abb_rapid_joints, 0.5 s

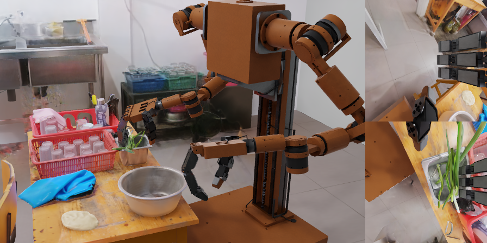R joints 76 -103 -104 -83 86 -52 -96, 336 -310 135, -36 24 -90, 4 97 24, 109, tips -131 -32 146, -218 -157 115, -195 -189 112, -169 -215 99. L joints -59 -57 -111 113 -119 -30 -80, 459 426 258, -9 23 -97, 94 35 0, 43, tips -136 61 127, -139 111 128, -112 135 126, -88 160 115. Torso joints 601. Base. Camera 1134 1407 913, -47 -81 -34, -86 50 0
T_ROB_R: MoveAbsJ [75.6,-103.2,-104.1,-83.3,86.0,-51.6,-96.5], vmax, fine, tool0;
T_ROB_R: g_MoveTo 109.5;
T_ROB_R: Set_thumb [-131.3,-32.2,145.7];
T_ROB_R: Set_index [-217.8,-156.6,115.0];
T_ROB_R: Set_middle [-195.4,-188.9,112.1];
T_ROB_R: Set_ring [-169.1,-215.4,98.9];
T_ROB_L: MoveAbsJ [-59.2,-56.6,-110.8,113.0,-119.0,-29.6,-80.2], vmax, fine, tool0;
T_ROB_L: g_MoveTo 42.7;
T_ROB_L: Set_thumb [-135.7,60.5,127.3];
T_ROB_L: Set_index [-138.6,111.0,127.7];
T_ROB_L: Set_middle [-112.3,135.5,126.3];
T_ROB_L: Set_ring [-87.7,159.6,114.9];
Set_torso [601.0];
Set_base [0.0,0.0,0.0];

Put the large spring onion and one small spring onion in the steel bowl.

T_ROB_R: MoveAbsJ [66.9,-88.2,-103.2,-91.3,97.7,-35.0,-82.4], vmax, fine, tool0;
T_ROB_R: g_MoveTo 102.1;
T_ROB_R: Set_thumb [-131.5,-33.6,144.9];
T_ROB_R: Set_index [-210.3,-151.8,119.0];
T_ROB_R: Set_middle [-187.3,-183.4,117.4];
T_ROB_R: Set_ring [-161.5,-209.9,103.9];
T_ROB_L: g_MoveTo 41.6;
T_ROB_L: Set_thumb [-135.8,60.5,127.2];
T_ROB_L: Set_index [-139.0,111.4,127.7];
T_ROB_L: Set_middle [-112.0,135.3,126.3];
T_ROB_L: Set_ring [-88.3,160.2,115.0];
Set_base [0.0,0.1,0.1];
